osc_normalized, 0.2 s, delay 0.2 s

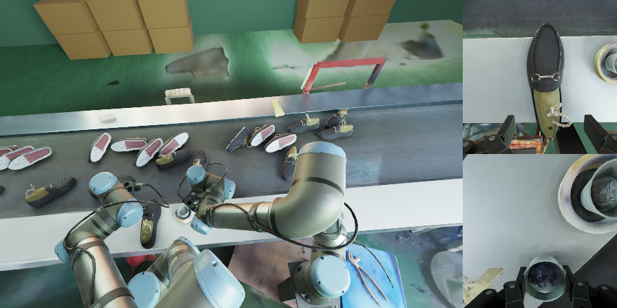R 363 124 29, 0 0 -100, 70 72 0, 49. L 276 406 140, 0 0 -100, 0 -100 0, 87. Camera -69 3 978, 63 -2 -78, -8 -100 -3

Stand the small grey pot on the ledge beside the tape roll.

[-0.001, -0.005, 0.002, 0.006, 0.012, -0.001, -0.53, 0.000, 0.000, 0.000, 0.000, 0.000, 0.000, -1.00]
